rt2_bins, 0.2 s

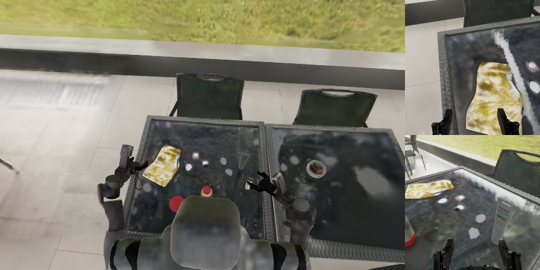R 402 -242 167, 67 68 -31, 71 -70 0, 70. L 472 347 198, 78 -19 -60, -25 -97 -2, 70. Camera -95 2 1292, 56 2 -83, 2 -100 -1

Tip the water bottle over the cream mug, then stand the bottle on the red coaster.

0 115 148 123 126 128 155 0 128 128 128 128 128 128 0
